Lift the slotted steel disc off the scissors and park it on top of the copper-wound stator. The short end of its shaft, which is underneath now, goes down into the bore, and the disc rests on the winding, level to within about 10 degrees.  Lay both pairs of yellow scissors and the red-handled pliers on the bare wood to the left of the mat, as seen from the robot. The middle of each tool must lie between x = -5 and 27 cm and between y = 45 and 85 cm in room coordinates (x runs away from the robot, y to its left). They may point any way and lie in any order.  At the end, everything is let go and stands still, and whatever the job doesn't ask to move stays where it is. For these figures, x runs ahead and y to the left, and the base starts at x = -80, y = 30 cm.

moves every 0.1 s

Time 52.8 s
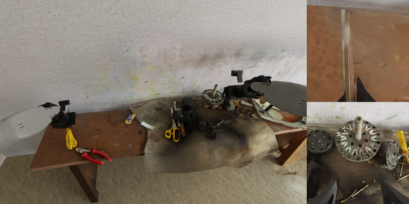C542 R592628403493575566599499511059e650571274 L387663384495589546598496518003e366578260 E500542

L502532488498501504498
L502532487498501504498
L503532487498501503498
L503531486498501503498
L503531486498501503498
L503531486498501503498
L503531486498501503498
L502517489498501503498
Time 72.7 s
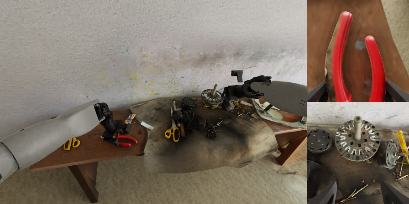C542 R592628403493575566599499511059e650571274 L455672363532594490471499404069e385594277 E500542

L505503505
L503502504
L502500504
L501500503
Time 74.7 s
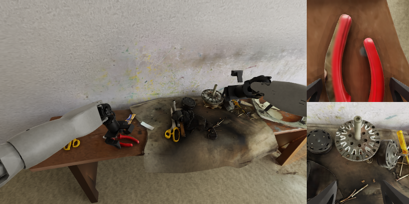C542 R592628403493575566599499511059e650571274 L457674364533594489471499404089e387596279 E500542

L506462502
L507460505
L511469504501493499491
L515479501501488498491
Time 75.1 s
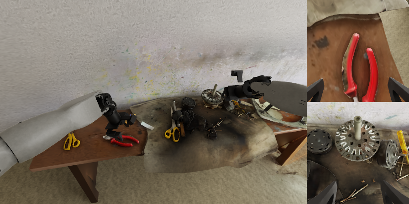C542 R592628403493575566599499511059e650571274 L462658366534594493477501403083e385591280 E500542

L517487500500484498495
L518493498499482498500
L520497498500481497500
L523498498500482497500
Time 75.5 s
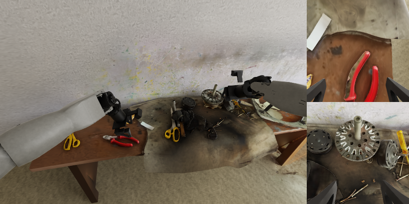C542 R592628403493575566599499511059e650571274 L469654367538593504503503400080e385594278 E500542

L524499498499482497500
L525499498499481497500e509522495
L529500497500482497500e513526495
L531504494499483497500
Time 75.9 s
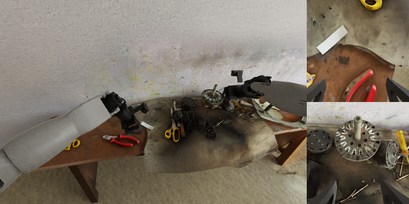C542 R592628403493575566599499511059e650571274 L478651369538591517532504405080e387600277 E500542

L530506494498483497500
L530506494498482496500
L526496502500479497486e494456526
L522486512502474498486e498458527
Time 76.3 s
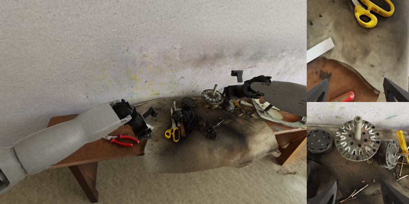C542 R592628403493575566599499511059e650571274 L489655367540589521548500412069e389598280 E500542

L525490510502471500494e507472525
L531498504500470501500e517491522
L536505500499469501500e526508519
L543508496498468501500e534518519
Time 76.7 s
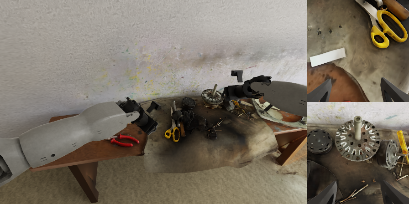C542 R592628403493575566599499511059e650571274 L494652372534588534569502427065e392594285 E500542

L546510495497468501500e540522519
L547513494497467501500e544524520
L548515492497467501500e548523521
L548515492497468500500e550520522
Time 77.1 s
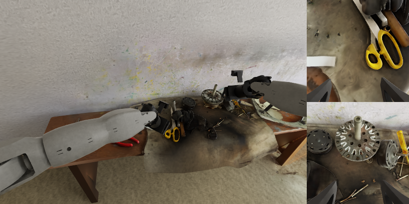C542 R592628403493575566599499511059e650571274 L505654373523587544588501452065e402598290 E500542

L536513491497477500500e537508520
L533511492497482500500e531490525
L526505498499487500500
L519492510502489500500
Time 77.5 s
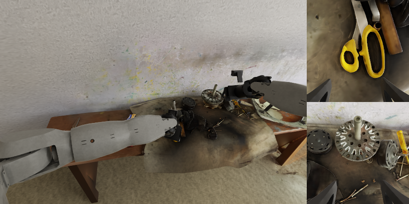C542 R592628403493575566599499511059e650571274 L517662367513590543596499473065e413595299 E500542

L510487513503492500500e513461525
L509491510502492500500e516464523
L511495506502494500500
L513496503501495500500
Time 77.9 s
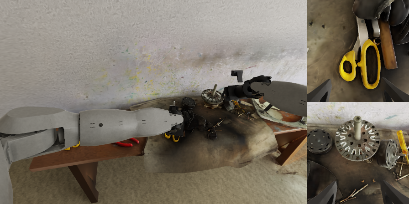C542 R592628403493575566599499511059e650571274 L519660370508588546599500484065e418582307 E500542

L511498501500496500500
L510498502501496500500
L509497504501495500500
L509498502500495501500
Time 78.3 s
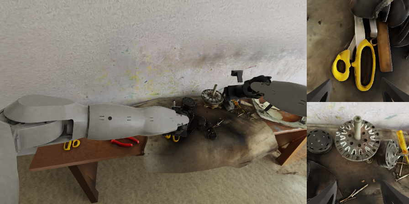C542 R592628403493575566599499511059e650571274 L522661370504589546600500492065e424576311 E500542

L507497502
L506495502
L502497501
hold
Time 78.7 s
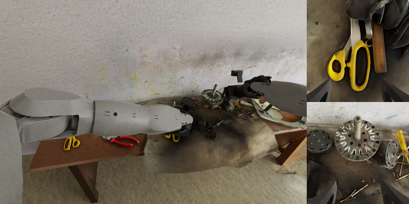C542 R592628403493575566599499511059e650571274 L525660370503588547600500492065e427573313 E500542

hold
hold
L500503514500500500469
L500506528500499500469
L500507535501498500482e509529495
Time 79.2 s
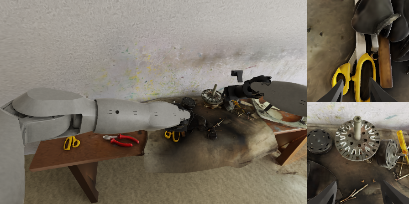C542 R592628403493575566599499511059e650571274 L523660379502588548600501494033e429575313 E500542

L505507531500499499500e511537493
L504517527498498499500e515538492
L498524524498497501500
L500517512
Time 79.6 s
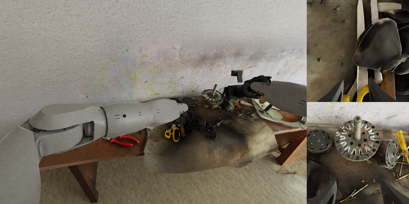C542 R592628403493575566599499511059e650571274 L522665390500588547600501498033e433586310 E500542

L505513508e510526492
L507512508e510531489
L502522504e510530489
L499528496497501501500
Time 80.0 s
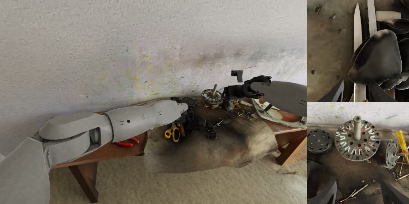C542 R592628403493575566599499511059e650571274 L524669394501588548600500497033e437594308 E500542

L501516497
L504506501
L503506501e504512495
L502507500e504513494
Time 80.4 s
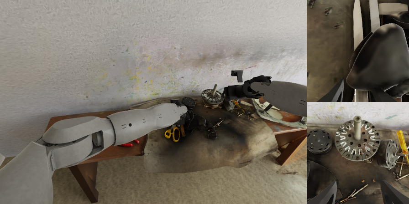C542 R592628403493575566599499511059e650571274 L524671396502588548600500496033e438597307 E500542

L502512496
L501514494
L503510497
L503505499500500500467
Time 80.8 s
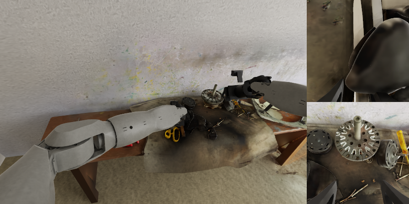C542 R592628403493575566599499511059e650571274 L524674395501588548600501497026e439599306 E500542

L503505498500500500467
L502505497499500499481
L502505496499501499483
L502505497499501499483
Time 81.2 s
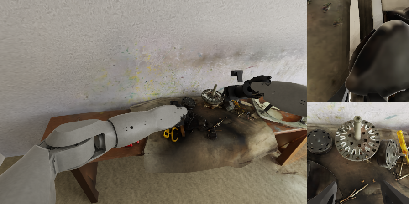C542 R592628403493575566599499511059e650571274 L524673395501588548600501497018e438599306 E500542

L502505497499501499483
L502505497
L502504497
L501505497
L501505497
L501504497
L501505497
L501505497
L502504497
L490496496
L479487494
L469480495
L464475500
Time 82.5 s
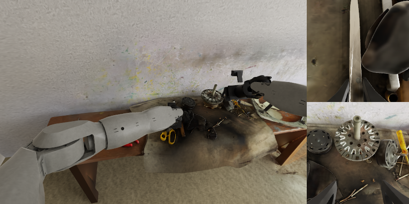C542 R592628403493575566599499511059e650571274 L518672390503589545600500495018e431598305 E500542

L468468502
L473465500
L474468498
L473471497
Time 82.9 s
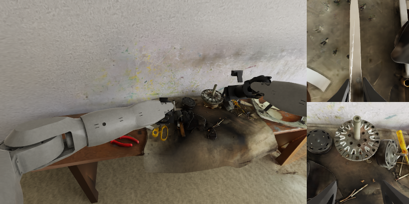C542 R592628403493575566599499511059e650571274 L508662388503589546600500495018e419592303 E500542

L468474499
L464476501502498501490
L461484500502497501490
L462487500
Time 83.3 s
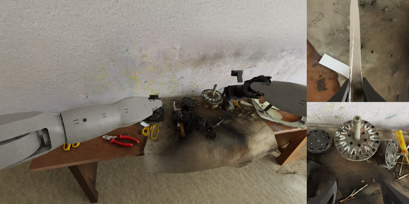C542 R592628403493575566599499511059e650571274 L495656386501589546600501497018e407585301 E500542

L462491500501498500490
L461494500e474503482
L461494500501498500490e474504481
L461497498501497500490
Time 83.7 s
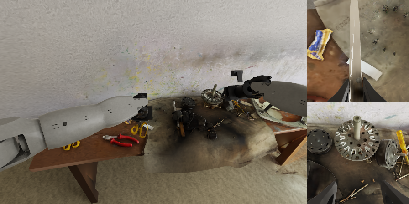C542 R592628403493575566599499511059e650571274 L481654387500588547600500500018e397585294 E500542

L461502494
L463499496500498500490
L462497498
L461495499501498500490
